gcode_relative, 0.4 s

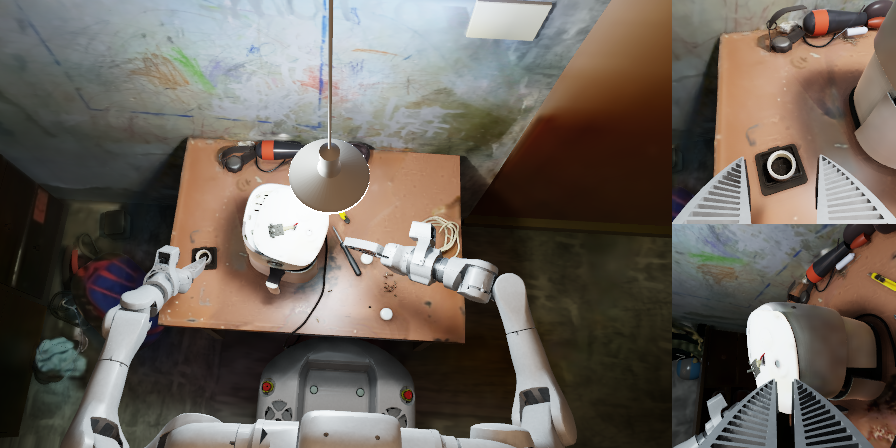R 468 0 327, 33 83 -45, -1 -47 -88, 14. L 452 449 140, 59 -9 -80, -14 -99 0, 67. Camera 67 34 1616, 33 1 -94, 6 -100 2

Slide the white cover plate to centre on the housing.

T1 G91 G1 X-3.5 Y1.6 Z-5.3 A-2.2 B-6.7 C2.2 S20.3
T2 G91 G1 X0.0 Y0.0 Z0.0 A0.0 B0.0 C0.0 S68.3
